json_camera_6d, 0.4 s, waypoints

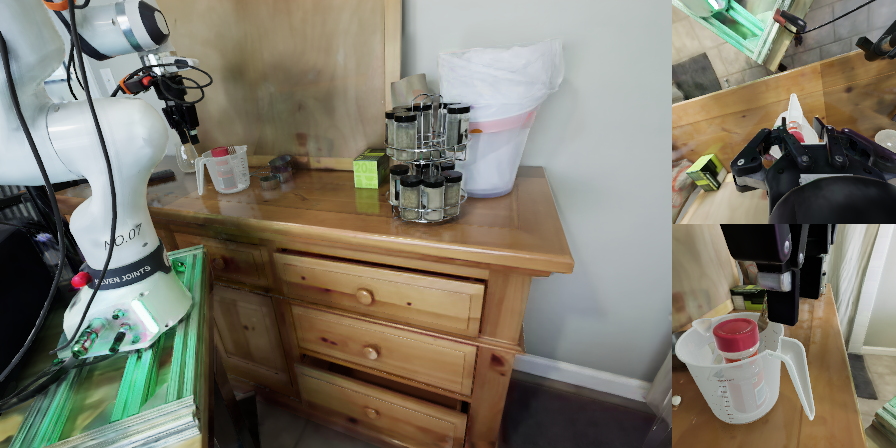R -409 -234 916, 17 87 47, -77 -18 61, 51. Camera 350, -10 -88 -46
{"arm": {"position": [-0.409, -0.234, 0.916], "rotation": [-0.612, 0.461, -0.643, -0.773, -0.178, 0.608], "gripper": 0.051}}

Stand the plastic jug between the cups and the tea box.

{"arm": {"position": [-0.410, -0.217, 0.912], "rotation": [-0.630, 0.526, -0.571, -0.753, -0.233, 0.616], "gripper": 0.051}}
